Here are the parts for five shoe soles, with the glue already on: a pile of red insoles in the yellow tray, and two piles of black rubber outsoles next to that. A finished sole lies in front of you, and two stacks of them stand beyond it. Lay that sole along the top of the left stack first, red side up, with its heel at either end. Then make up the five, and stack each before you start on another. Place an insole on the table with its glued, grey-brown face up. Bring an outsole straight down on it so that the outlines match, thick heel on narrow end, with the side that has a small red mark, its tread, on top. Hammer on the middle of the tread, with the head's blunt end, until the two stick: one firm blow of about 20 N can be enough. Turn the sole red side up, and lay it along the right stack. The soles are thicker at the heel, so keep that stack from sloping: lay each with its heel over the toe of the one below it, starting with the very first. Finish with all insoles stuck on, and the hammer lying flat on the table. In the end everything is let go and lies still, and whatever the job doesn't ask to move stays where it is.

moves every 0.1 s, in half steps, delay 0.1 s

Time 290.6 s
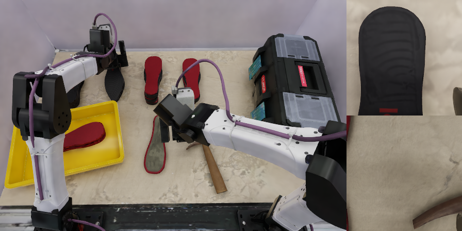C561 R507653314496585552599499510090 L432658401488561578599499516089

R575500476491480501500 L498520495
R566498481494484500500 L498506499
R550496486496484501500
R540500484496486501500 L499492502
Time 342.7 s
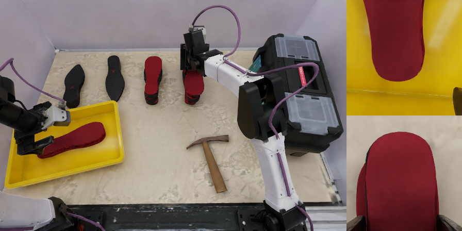C561 R520657397502562578600499499058 L391649307516599507533501406089

R502520501
R502520501
R502520501
R500518500
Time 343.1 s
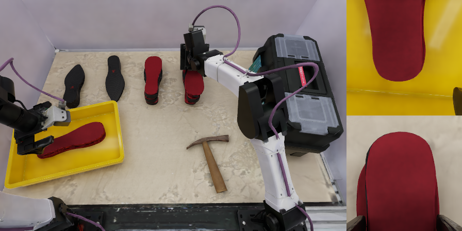C561 R520657398502562578600499499058 L391649307515599507533501406089

R503516499
R502508501
hold
hold
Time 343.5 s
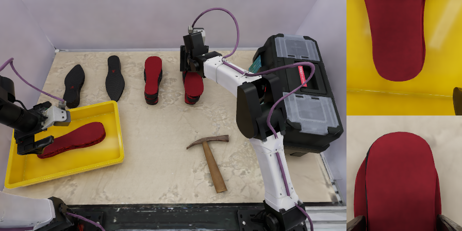C561 R520659397502563578600499499058 L391649307515599507533501406089

R502500501502502501533
R502500501502502501533
R502500501502502501531
R502504494
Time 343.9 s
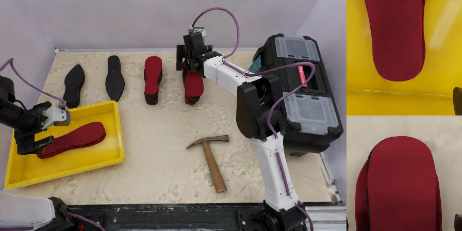C561 R520658398502561579600499498090 L391649307515599507533501406089

R503506492
R501506492
R499500496
R499490497 L500508500500500500490
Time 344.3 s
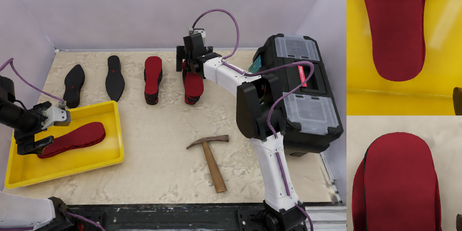C561 R520660398503562578600499498090 L391649307515599507533501406089

R499486497 L500516500500500500490
R499472497 L500536500500498500492
R499458497 L497550503
R499436497 L496562505
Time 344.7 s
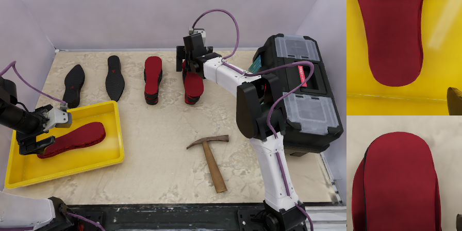C561 R520660397503563578600499498090 L391653305516599506533501406080

R497412501 L495566509500496500500
R496390499503498503500 L494556511
R497380490504496506500 L491542512
R500386460502492511500 L491522512
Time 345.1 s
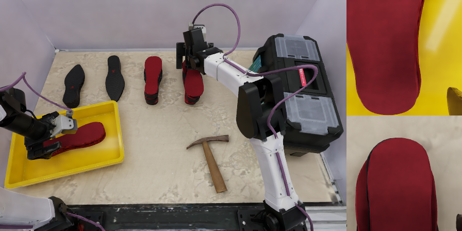C561 R520654397503564577600498498090 L391662305516599505534499406080

R501386439502488518500 L494510511
R499404444502488518500 L497506508
R495416439505484523500 L499506504
R490434435504480525500 L499506502
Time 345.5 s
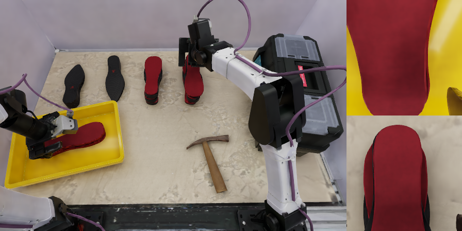C561 R521642389497563578600504501090 L390662306515599507534502406080

R494452415499478527500 L500506500
R494438415504476531500 L500506500
R492420423509476535500
R489416424511476536500
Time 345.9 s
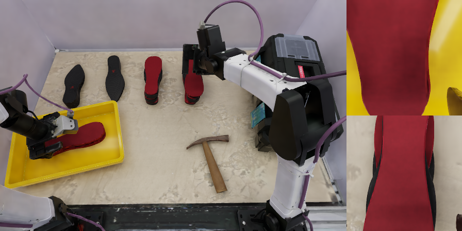C561 R523641374485567573599513509090 L390663306516599506534501406080

R484428450511480529500
R484438445509480529500
R486446438506478530500
R491452418504476531500
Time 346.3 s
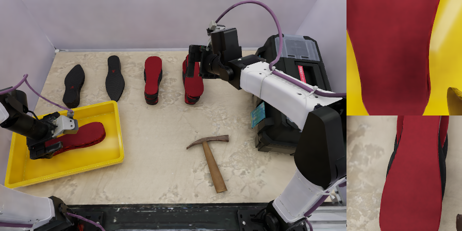C561 R522635364472563573596524516090 L390663306516599506535501406080

R493446438505480527500
R488436440507480528500
R484438437506478530500
R490450416504476531500
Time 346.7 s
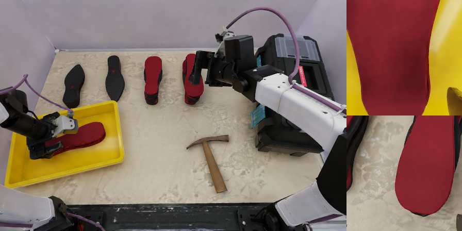C561 R523630354461559571591534523090 L390663306516599506535500406080

R490456433504480525500
R488450432506478525500
R486450433505476527500
R490458422501476528500
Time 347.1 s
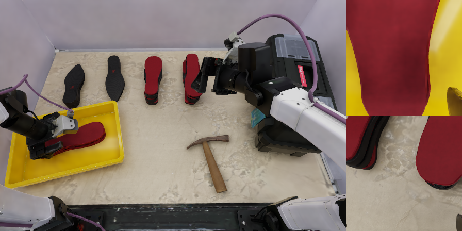C561 R523626343450554568586543529090 L390663306516599506535500406080

R492460433502478524500
R489458443503480522500
R489468449501482520500
R490476452500482517500
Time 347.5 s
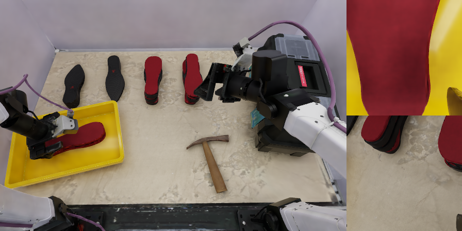C561 R524621334441549564579550534090 L390663306516599506535500406080

R490478456501484515500
R491476465502486513500
R492478469500486511500
R493482478501488509500
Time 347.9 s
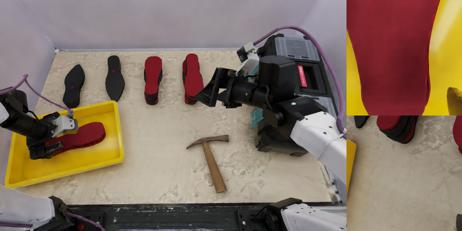C561 R524620330437546562576554537090 L390663306516599506535500406080

R494484476501490509500
R495488473499490508500
R496486471499490508500
R496484475501490509500
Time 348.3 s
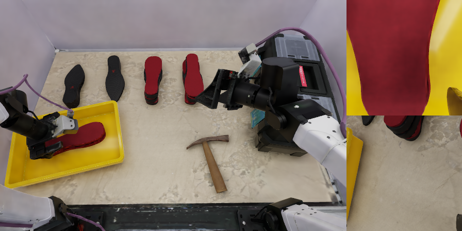C561 R524619328435545561574556538090 L390663306516599506535500406080

R495488479500490506500
R495494483498490506500
R494492487499492504500
R493492489499492504500
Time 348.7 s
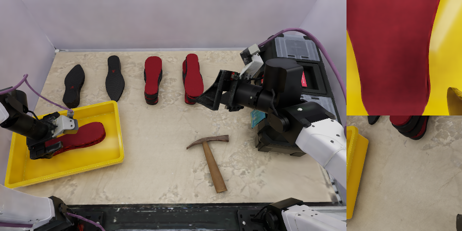C561 R524618327434544561573557539090 L390663306516599506535500406080

R495494490499492504500
R495494490499494504500
R496494492
R498496495
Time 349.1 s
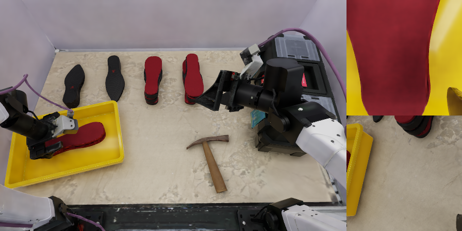C561 R523618326431543559571558540090 L390663306516599506535500406080

R499498496
hold
hold
hold
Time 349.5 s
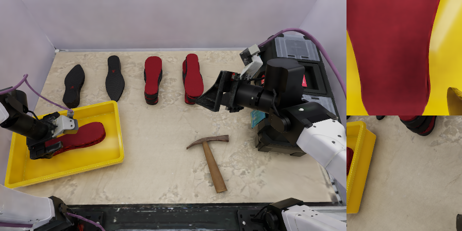C561 R523617325431543558570558541090 L390663306516599506535500406080

hold
hold
L500498500502500501460
L500498500502500501460
L500500500500500500460
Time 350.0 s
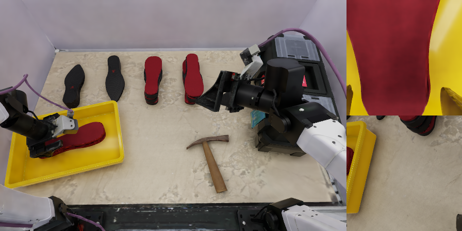C561 R523617325431543558570558541090 L390663306516599506535500406050

L500500500500500500460
L500500500500500500460
L500500500502500501460
L500496500
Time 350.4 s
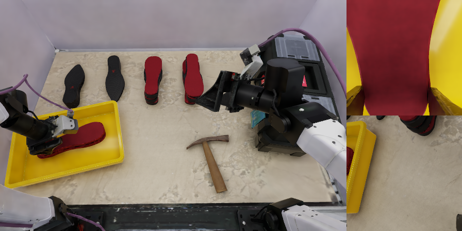C561 R523617325431543558570558541090 L390663306516599506535501406049

L500492500
L500480500
L500470500
L502454501
L504440501503498499490
L517436500506490496490
L529438498509484493490
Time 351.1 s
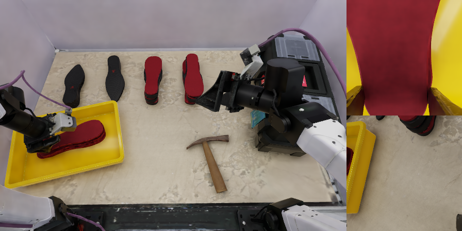C561 R523617325431543558570558541090 L390658307515599507536501407049

L549446494514474484490
L565452498521466478490
L580458503525460473490
L591466501526458469490
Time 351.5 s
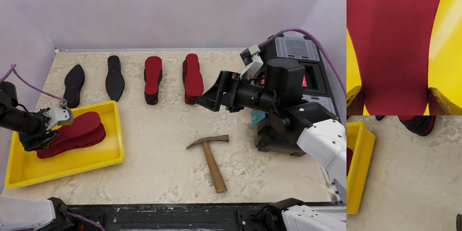C561 R523617325431543558570558541090 L394651307517597517548507413049

L592472503527454465490
L588474508529454466490
L586472514529454461490
L587470519529456460490
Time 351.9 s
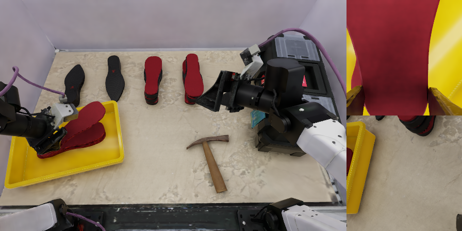C561 R523617325431543558570558540090 L405648305522592532566510426049

L588468521525460454490
L589468519524464451490
L591466520522468446490
L591466518521470442490
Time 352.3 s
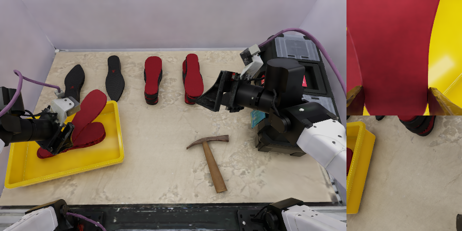C561 R523617325431543558570558540090 L416644306530584545580504441049

L593464519520474439490
L593460521520476439490
L594458521519480437490
L593454521519482437490
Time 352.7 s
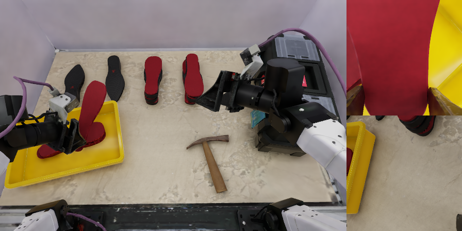C561 R523617325431543558570558540090 L428641306542571556587484454049

L593452521514486437490
L591450518512490436490
R496500501499498504500 L591448518509498435490
R492500499498496506500 L589448517505502434490
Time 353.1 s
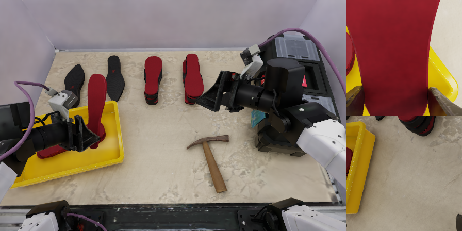C561 R523617325431543558570558540090 L438638307553559561585465460049

R482498498495494515500 L590446515502506435490
R470500495490490522500 L591444514502508435490
R455500494485484535500 L591446512500510434490
R446506491481480542500 L588446508500512434490
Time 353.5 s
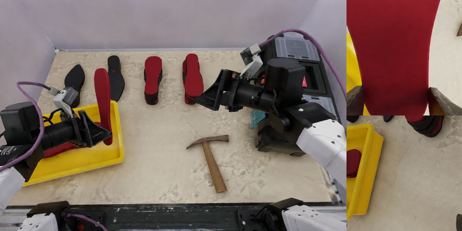C561 R521616325427539556565565540090 L449634308567544560572442463049

R438506488477476547500 L586442508497514437490
R435498487477474551500 L586438508498518440490
R433488486480474555500 L585434507495522443490
R433484484482474555500 L583436505492526446490
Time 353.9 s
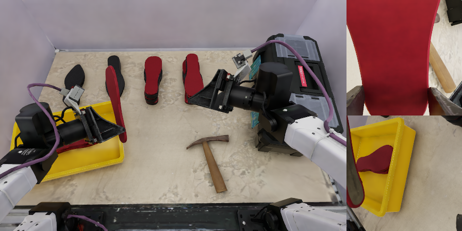C561 R514619325416529546547582534090 L461631310579529554552422466049

R430480481482474555500 L580436501490530450490
R431476479482472555500 L580436497490532450490
R433474480485474554500 L579434494490534452490
R433474478485476552500 L577430492492534450490
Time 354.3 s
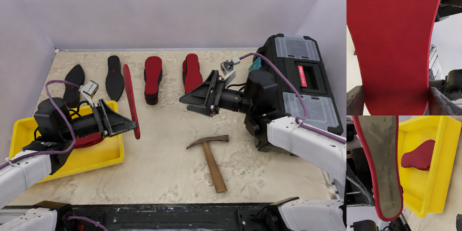C561 R504620324407512536522594526090 L472628311589518542530408475049

R433472478491480543500 L568428493497532456490
R433470478495482537500 L560426494500528458490
R438470482501488526500 L542426496508520467490
R445474489504494518500 L529432496514516473490
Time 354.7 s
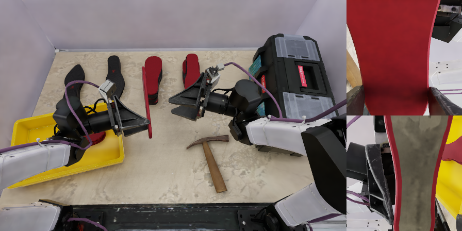C561 R494619321404498527504598520090 L481626311595506531511402485049

R452478498504498512500 L520442492518512481490
R464478506505502508500 L513452494518510485490
R471484511506502506500 L511462493516508491490
R473488511505504504500 L508468495515506493490
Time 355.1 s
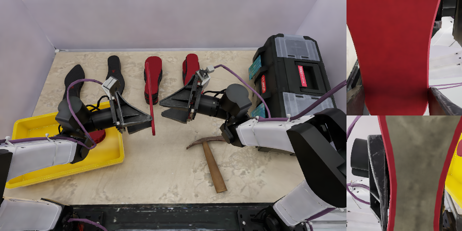C561 R489618319403494525499598520090 L483622311596500528505401484049

R471492509505502504500 L506470494515506495490
R469494508 L506472494517506495490
R474494508 L506474494517506495490
R476496508 L506476496515504495490
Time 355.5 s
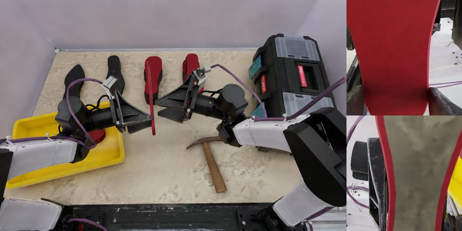C561 R486617319403494525499598520090 L483620311596498527503402482049

R478494509 L504482495511502498490
R480494510 L501492498
R484494509
R487496508
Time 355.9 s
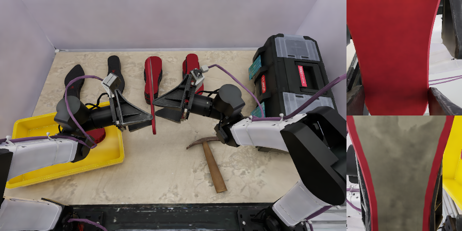C561 R485617319403493525499598520090 L484618310597496526502402478049

R488496509
R488496509
R487496506
R490496505
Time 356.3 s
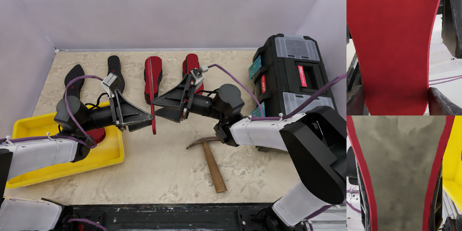C561 R484617320404493525498598521090 L484618310597496526502403478049

R493498502
R497498501
R499496502
hold
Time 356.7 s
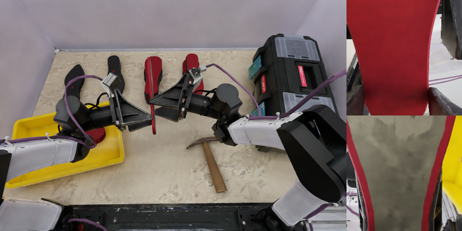C561 R483617320404493526498598521090 L484618310597496526502403477049

hold
hold
hold
hold
R500500500501500498460
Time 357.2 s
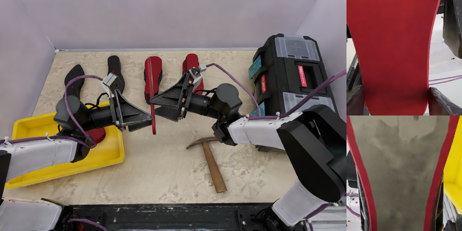C561 R483617320404492526498598521090 L484618310597496526502403477049

R500500500501500498460
R500500500501500498460
R500500500500500500460
R500500500498500499460
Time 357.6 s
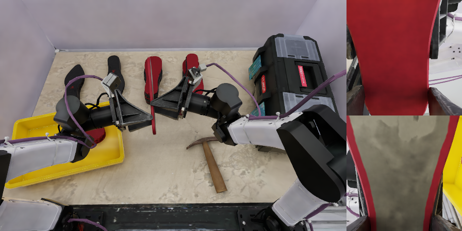C561 R483617320404492526498598522051 L484618310597496525502403477049

R500500500498500499460
R501500498498500499460
hold
L500500500500500500540
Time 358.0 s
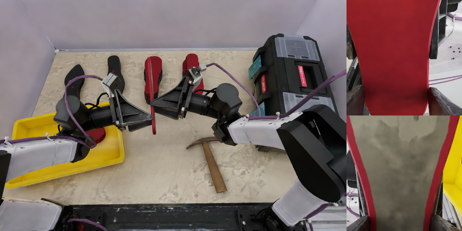C561 R483617320404492526498598522050 L484618310597496525502403477049

L500500500500500500540
L500500500500500500539
L500500500500500500506
R501494498
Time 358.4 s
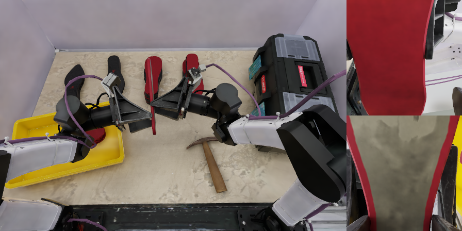C561 R483618320404494526499598520050 L484618310597496525502403477089

R503494499
R503494499
R504494499 L496500499
R506494500 L492500499
R513494500 L479500499
R521494501 L470500495
R529498502503500499490 L453502496
R535504498 L443506494498498499500
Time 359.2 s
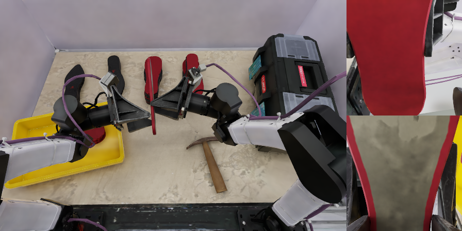C561 R484616320404493526499598521050 L481617311596495526502403475089

R534518495498502487490 L432514499497494503500
R529534489495502477490 L428524504493488508500
R517548483493504466490 L426530516493480512500
R511562481492506457490 L424540528494472517500
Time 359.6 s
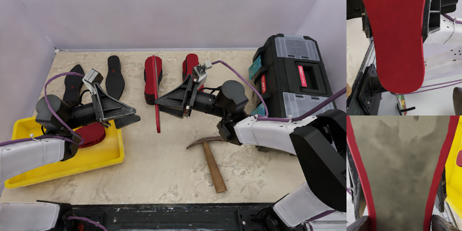C561 R487615320404497528504597524050 L470616314594496533506404472089

R507568486489506460490 L446544521490478516500
R505578487487508455490 L445552529488474517500
R498582487486508450490 L440554536487470519500
R498568489488508457490 L444546537490472516500
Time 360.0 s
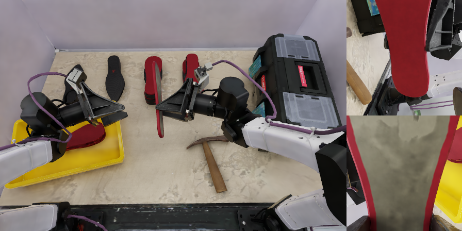C561 R488622317406516531523595520050 L462620318590503544517405473089

R497556490492508457490 L436542547493468521500
R501556492494510453490 L434540553493468525500
R502550494495508460490 L441534545494472523500
R503552491495508456490 L436538547492470527500
